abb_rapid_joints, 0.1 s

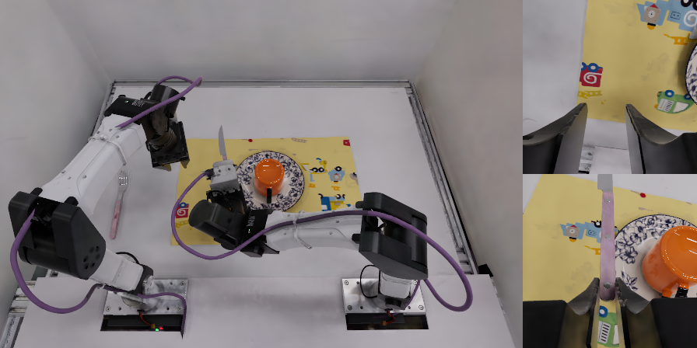R joints 76 107 68 -2 59 31, 240 90 148, 93 17 -33, 21 -97 9, 12. L joints -15 88 78 -62 -7 -27, 300 229 173, 32 5 -95, 23 -97 3, 35. Camera -111 12 851, 49 0 -87, 0 -100 0
T_ROB_R: MoveAbsJ [75.9,106.9,68.5,-2.1,59.3,30.7], vmax, fine, tool0;
T_ROB_R: g_MoveTo 12.1;
T_ROB_L: MoveAbsJ [-15.0,87.9,78.1,-62.0,-7.5,-27.0], vmax, fine, tool0;
T_ROB_L: g_MoveTo 35.2;

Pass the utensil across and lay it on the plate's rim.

T_ROB_R: MoveAbsJ [75.2,99.5,59.4,0.3,60.9,32.8], vmax, fine, tool0;
T_ROB_R: g_MoveTo 0.0;
T_ROB_L: MoveAbsJ [-9.4,79.2,67.0,-54.1,-6.1,-18.4], vmax, fine, tool0;
T_ROB_L: g_MoveTo 36.4;
